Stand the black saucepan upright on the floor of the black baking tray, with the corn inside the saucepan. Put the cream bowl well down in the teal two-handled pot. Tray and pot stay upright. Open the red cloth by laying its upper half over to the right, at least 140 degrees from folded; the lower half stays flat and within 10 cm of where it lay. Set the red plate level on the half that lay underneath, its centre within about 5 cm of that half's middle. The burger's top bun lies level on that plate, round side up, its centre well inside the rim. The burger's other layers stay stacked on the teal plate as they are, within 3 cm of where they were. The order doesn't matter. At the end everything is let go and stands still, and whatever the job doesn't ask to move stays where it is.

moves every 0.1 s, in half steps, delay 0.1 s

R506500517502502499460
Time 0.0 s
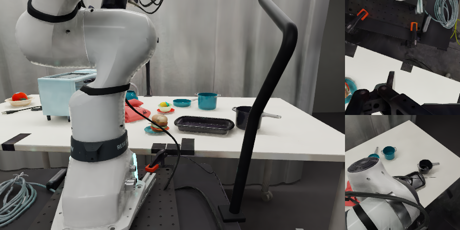C517 R448504433483594470407475472088e466422335

R512500535503504498460
R520500563505508497460
R529498585507512496470
R531498580504512495480
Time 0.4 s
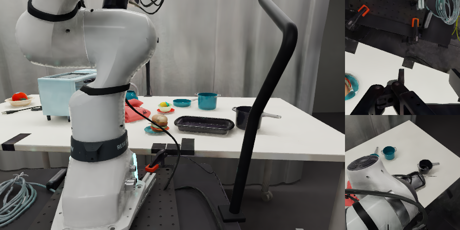C517 R449504438483595473407475474054e465421338

R535498587503512493491
R538498592504514491500
R540496602505514490500
R534496580505512492500
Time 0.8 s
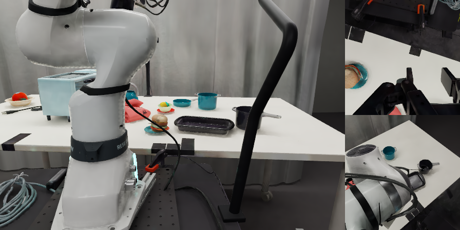C517 R452505449483596477405478478044e464418347

R535496582505512492500
R537496586505514492500
R541496597506514491500
R533496576505512492500
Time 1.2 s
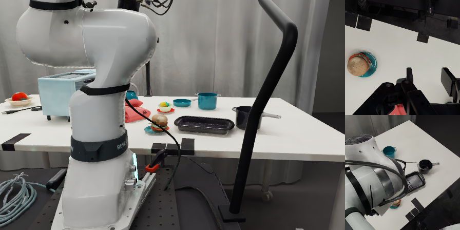C517 R456504460483597481404480483044e464417355

R534498580504512491500
R535498587504512491500
R540496598506514491500
R534496578505512492500
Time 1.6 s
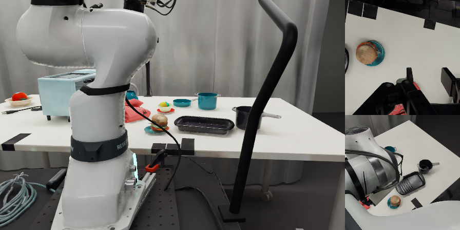C517 R459504471485598484402482487044e463417364

R536498581505512492500
R537498586505514492500
R540496598506514491500
R532496579505512492500
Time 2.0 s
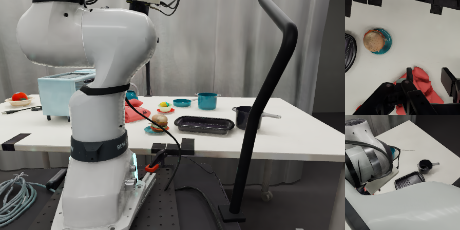C517 R464505482486598488402485492044e462417372

R533500583505512492500
R533502588505514492500
R538502599506516491500
R532502579506512494500
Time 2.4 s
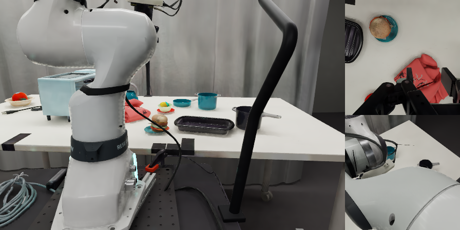C517 R467505493488599491401488497044e462418380

R532510581506512494500
R531516584506514494500
R535522594507516493500
R528518575506514494500
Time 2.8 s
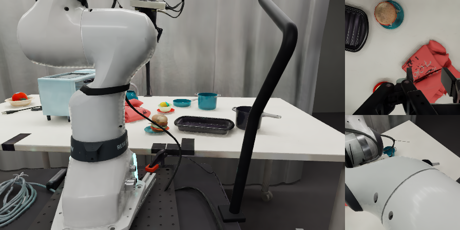C517 R471507504490599495400490501044e462421389

R526528576506514494500
R527534577507516496500
R529542585508516495500
R523532568505514497500
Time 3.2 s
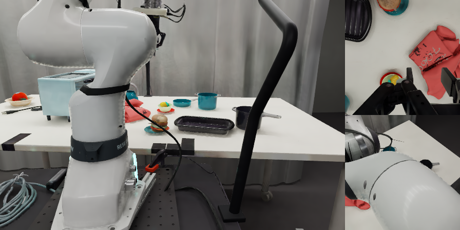C517 R475513513493600499400493507044e462424397

R522542566505514497500
R522548569508514497500
R523558575510516496500
R517546558506512499500
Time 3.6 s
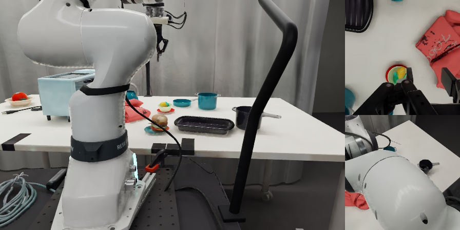C517 R478520522496600502401495512044e462427404

R517550558506514499500
R519554561508514497500
R521562567510516496500
R517548553508512497500
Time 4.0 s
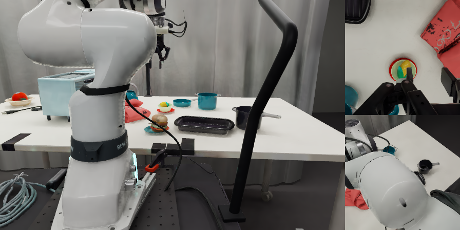C517 R480529529498600505401497517044e462432411

R516552556506514499500
R518554559509514499500
R521562567511516498500
R518548555506512499500
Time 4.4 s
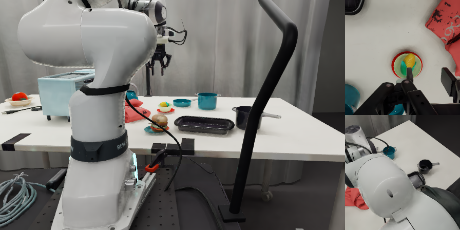C517 R482537535500600508402498522044e461436417

R519554557506512499500
R520556563508514497500
R521560567510516496500
R519550557508514497500
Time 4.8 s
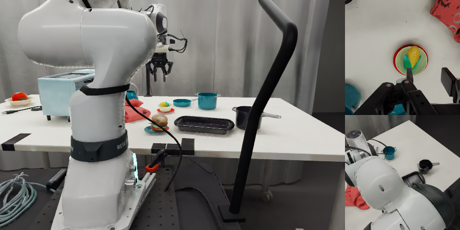C517 R485546542503599511404500527044e461442423

R516546552506512499500
R513536548506510499500
R513530544507510500500
R513526539507508500500
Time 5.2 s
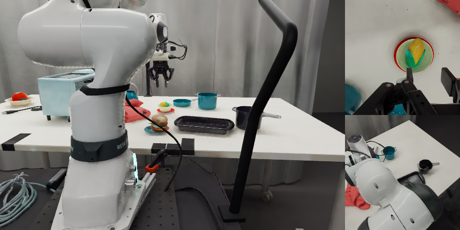C517 R486553547505599513405501531044e461448428

R512522535506508501500
R510518531504508500500
R509514530504506500500
R508512528504506500500
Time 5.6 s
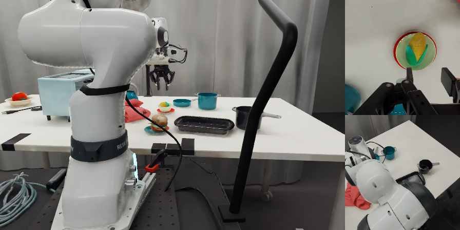C517 R487557550505599514406501533044e462451430

R509512525504506500500
R508512524504506500500
R507508519504506500500
R505504516
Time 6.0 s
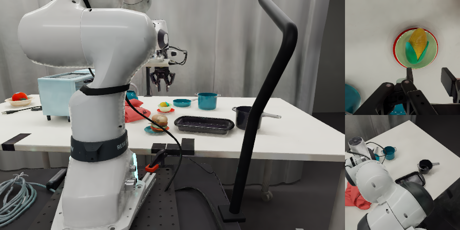C517 R488559552506599515406501534044e462454432

R504500514
R505496511
R505496511
R503498508
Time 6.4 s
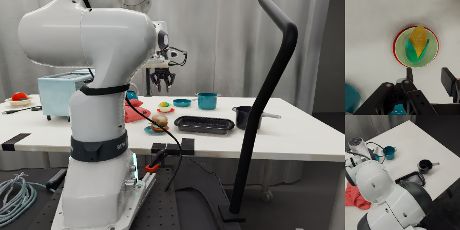C517 R488559553507599515406501535044e462454432

R501500506
hold
hold
hold
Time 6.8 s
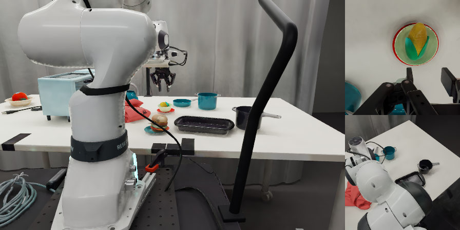C517 R489559554507599516407500536044e462455433

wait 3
R500504496495500503500
R501510490489502505500
R502522485482506509500
R504530481474508511500
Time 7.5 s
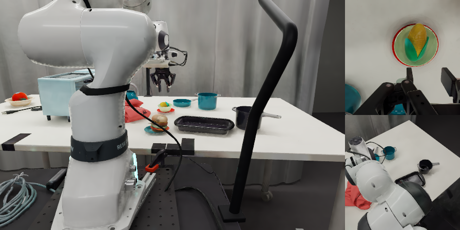C517 R489560553505599513407500537044e462457434

R506550482474508511500
R505562485478506509500
R502560492484504508500
R497558495488502507500
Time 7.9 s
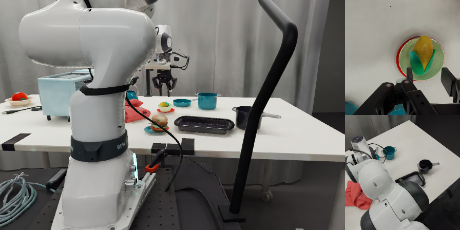C517 R490568550502600503408501540044e464463437

R493548497492502505500
R493538500496502505500
R493528497
R494522499
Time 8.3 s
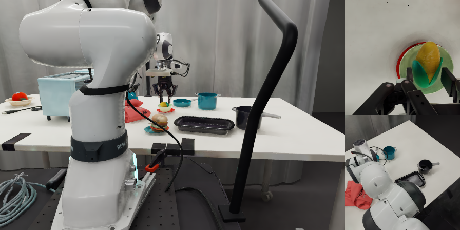C517 R490575550501600500409501541044e465468439

R496518500
R497518502
R497518502
R495520503
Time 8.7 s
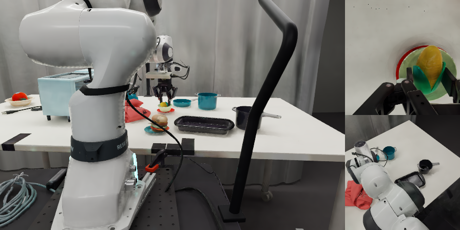C517 R490578550501600499409501541044e465470440

R495516503
R495510503
R497504502
R497500502
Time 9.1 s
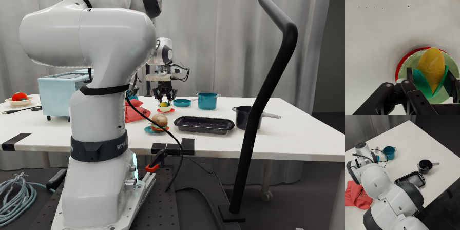C517 R490580550501600499409501541044e465471440

R497498502
hold
hold
hold
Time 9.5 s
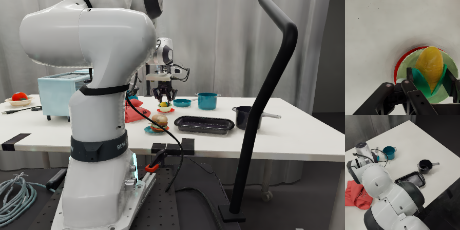C517 R489580550499600500409499541044e466471440

hold
hold
hold
R501500497499498498460
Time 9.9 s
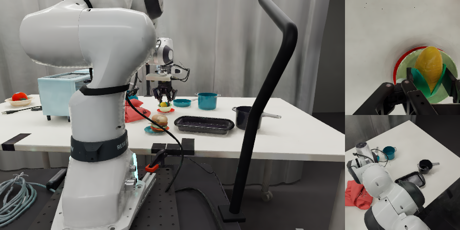C517 R489580550499600500409499541044e466471440

R501500497499500498460
R501500497499500498460
R501500497499500498464
R501500497499500498464
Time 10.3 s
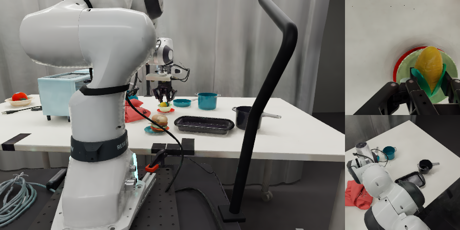C517 R489580550499600500409499541035e466471440

R501500497499500498464
hold
hold
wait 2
R501482497
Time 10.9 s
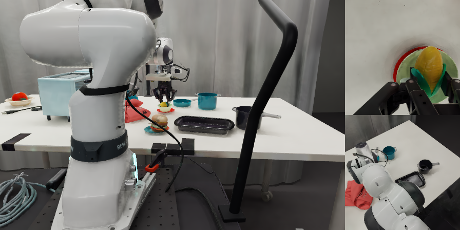C517 R489580550499600500409499541035e466471440

R501464497
R504428495498504501490
R506398491498508501490
R514386484498514501490
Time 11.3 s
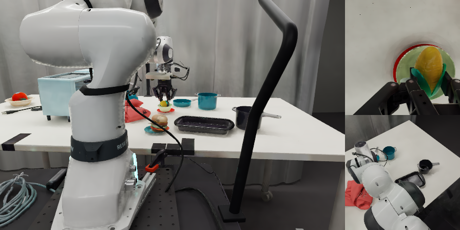C517 R489575551499600500409499542035e466469439

R521388477498518501490
R533408463497520499490
R544430449496520500490
R558454434496526500490
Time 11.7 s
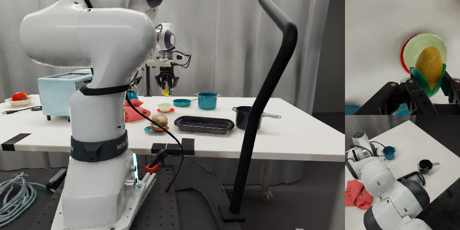C517 R494560550500600501414500551035e466462436

R567468426497534502490
R560476430498532504490
R560480430499532506490
R562484433501532506490
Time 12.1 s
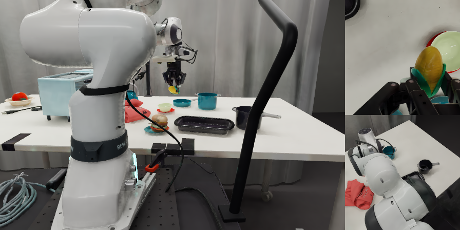C517 R505557541502600498422503563035e468456433

R567486433504534507490
R545488448504526507490
R545490448506524506490
R547490447506526506490
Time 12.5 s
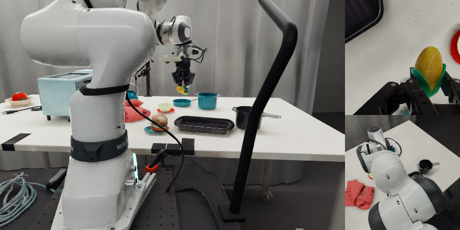C517 R515557534502600497432504573035e470452430

R557490441506528506490
R543490452506522506490
R549490451507524507490
R551490449507526507490
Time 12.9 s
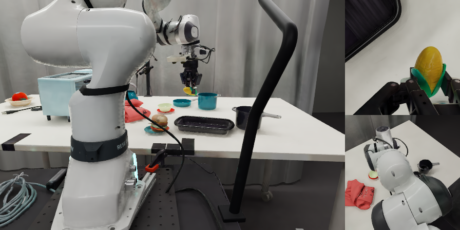C517 R525557527502600497441504580035e472449428

R559490444506528506490
R545490455506522506490
R547490454506524506490
R550490452508526505490
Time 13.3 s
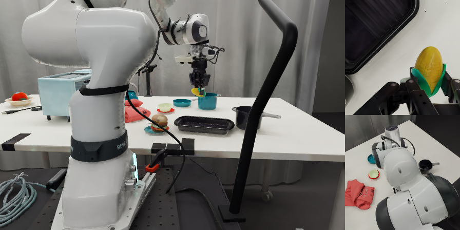C517 R534557519502600496451504587035e475447426

R559490447508528505490
R545490458508522505490
R548488456509524506490
R551488454508526505490
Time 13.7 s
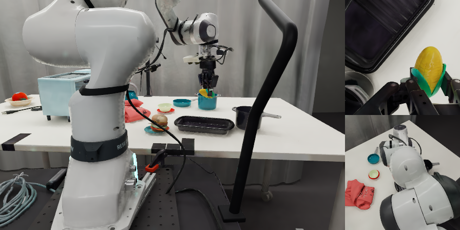C517 R543557513502600496461504592035e477446424

R562490448508530505490
R546490460508522505490
R549490458508524505490
R552490458508526505490
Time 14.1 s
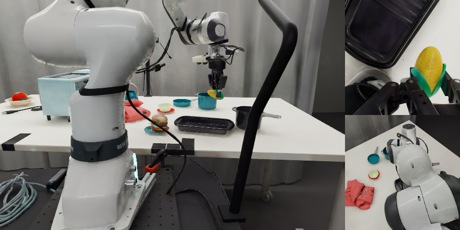C517 R553557505501600496472504596035e480445423

R562490452509528504490
R547490462509522504490
R550492459509524504490
R554492457508526505490
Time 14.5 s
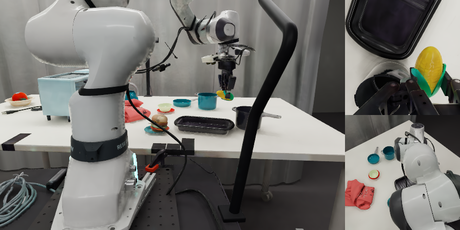C517 R562556498501600497484503599035e483445421

R558490457507528503490
R549492465507522503490
R544494468507520503490
R536496475508518505490
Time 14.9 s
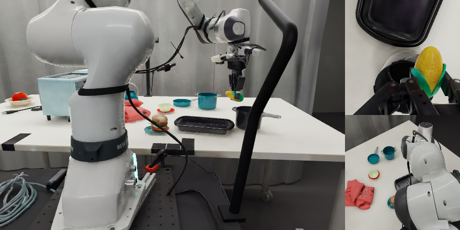C517 R570556492501600497495503600035e486445420

R531498478507516503490
R529498482507514503490
R524500485505512504490
R521500489505510504490
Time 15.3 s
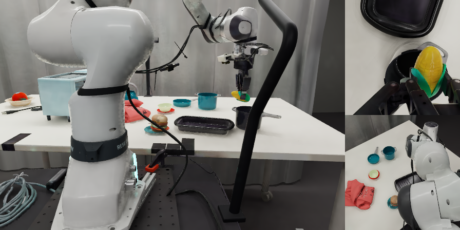C517 R575555488501600498502502600035e487445419

R518502491505510504490
R517502494505510504490
R517502494505508504490
R518500496505508504490
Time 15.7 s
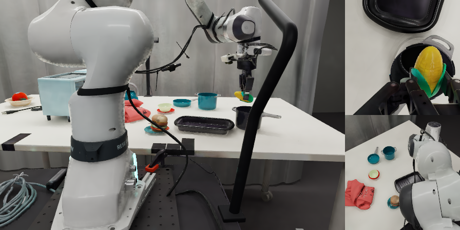C517 R577555486501600498505502600035e488445419

R515500498505506504490
R511498503504504502490
R508498505504504502490
R505498508
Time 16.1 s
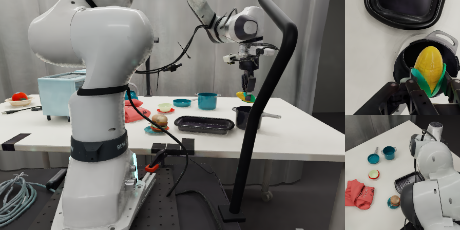C517 R579555485501600498507502600035e489445418

R505500508
R505500508
R504500507
R505500504
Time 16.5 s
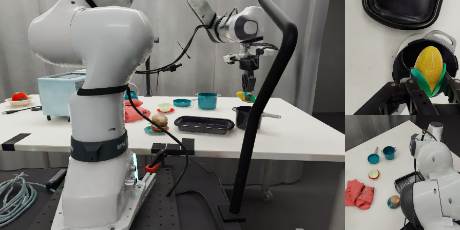C517 R579555485500600500509500600035e489446419

hold
hold
hold
hold
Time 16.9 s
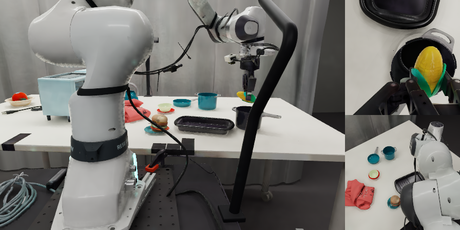C517 R579555486500600500509500600035e489446419

hold
hold
hold
hold
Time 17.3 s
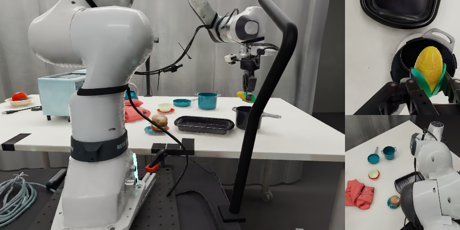C517 R580555486500600500509500600035e490446419

hold
R500500500501506502490
R503500501501512502490
R506500501500524500490
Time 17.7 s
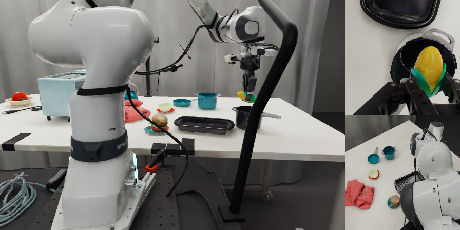C517 R579555486499600500509500600035e490446419

R510500501500534500490
R511504503499544498490
R511506503497550499490
R511512503497552499490
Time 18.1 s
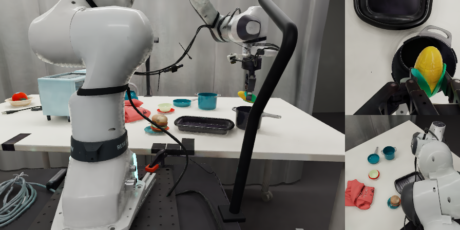C517 R581556485498600501526499596035e490447420

R512514504497552499490
R510540505496538498490
R509560504496524498490
R507558503498514497490
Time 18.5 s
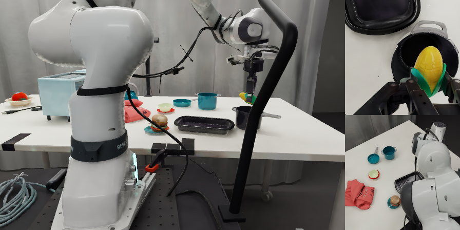C517 R582559485497600501544500590035e491450421

R508560505498510497490
R510554508500508496490
R510548508501506494490
R509542511501506494490
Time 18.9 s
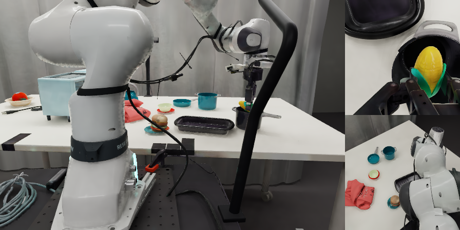C517 R582568485497600499546502589035e492454424

R509536511501504494490
R506528510502504496490
R509524511504504495490
R508522509504504495490
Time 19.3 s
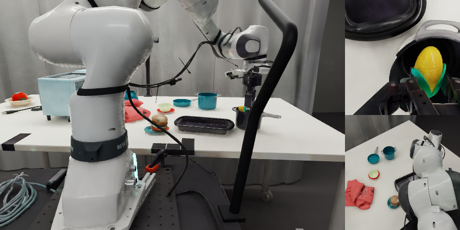C517 R582573485497600499546502589035e493456426

R508522509504504495490
R507522507502504496490
R505518508
R505512508
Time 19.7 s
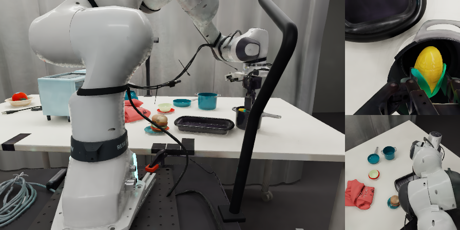C517 R582575485497600499546502589035e493457426

R506506510504502495490
R506502510504502495490
R506502510504502495490
R505502508
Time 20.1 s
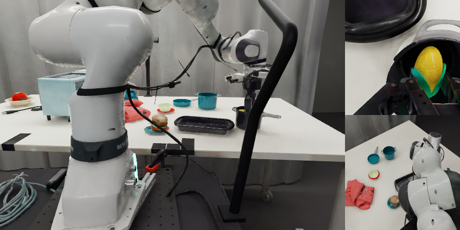C517 R582576485498600499546502589035e493458426

R503502505
hold
hold
R498502497
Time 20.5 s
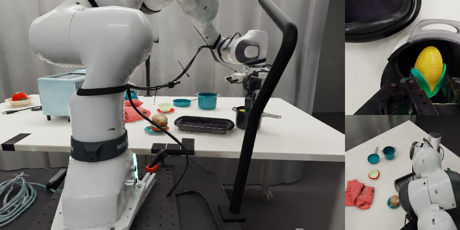C517 R583576486499600501546500589035e494458426

R497500495
R497500495
R498498497
R496498498
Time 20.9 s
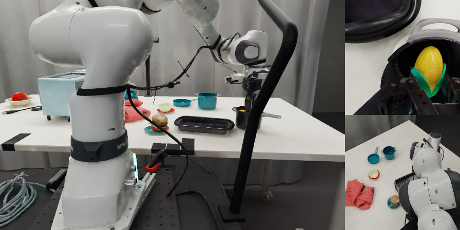C517 R583576486499600501547500588035e494458426

R497496499
R497496499
R497496499
R497496499
R497496499
R497496499
R497496499
R497496499
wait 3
